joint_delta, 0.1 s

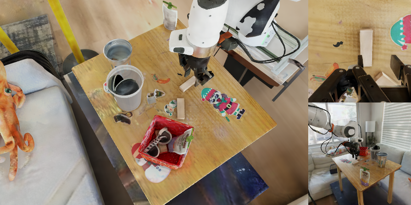R joints 7 7 1 -108 0 115 12, 586 82 63, 0 0 -100, 4 100 0, 48. Camera 985 340 775, -30 -35 -89, -75 66 -1

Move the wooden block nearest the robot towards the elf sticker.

R497499498487500512494501
